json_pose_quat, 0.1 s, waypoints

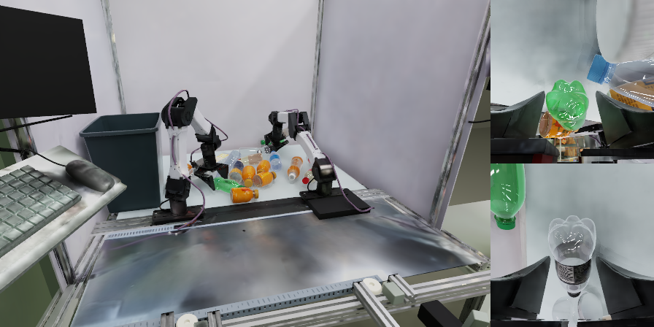R 623 -262 38, 49 -11 -87, -84 -32 -43, 76. L 211 122 28, -2 -9 -100, 66 -75 5, 85. Camera -994 251 608, 91 -19 -37, -22 -98 -2
{"right": {"position": [0.623, -0.262, 0.038], "rotation": [0.103, -0.778, 0.572, -0.236], "gripper": 0.076}, "left": {"position": [0.211, 0.122, 0.028], "rotation": [0.037, 0.934, 0.353, -0.027], "gripper": 0.085}}

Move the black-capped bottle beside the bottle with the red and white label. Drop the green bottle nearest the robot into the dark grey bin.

{"right": {"position": [0.625, -0.258, 0.033], "rotation": [0.103, -0.781, 0.570, -0.236], "gripper": 0.023}, "left": {"position": [0.214, 0.120, 0.027], "rotation": [0.040, 0.934, 0.354, -0.026], "gripper": 0.033}}
